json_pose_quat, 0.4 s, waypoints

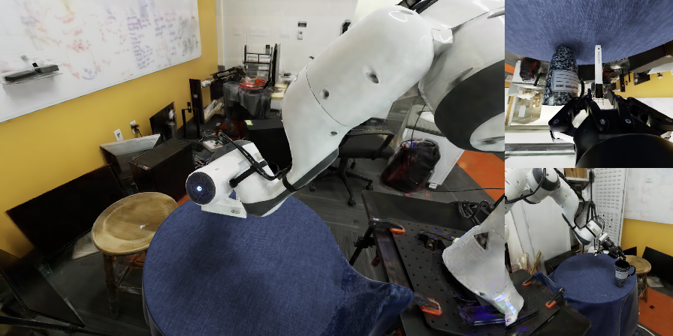R 652 -213 133, 0 -86 -52, 100 0 0, 43. Camera 489 387 602, 15 -80 -57, -98 -21 3
{"arm": {"position": [0.652, -0.213, 0.133], "rotation": [0.346, 0.617, 0.616, -0.348], "gripper": 0.043}}

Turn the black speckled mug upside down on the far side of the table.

{"arm": {"position": [0.649, -0.159, 0.164], "rotation": [0.323, 0.566, 0.657, -0.377], "gripper": 0.082}}
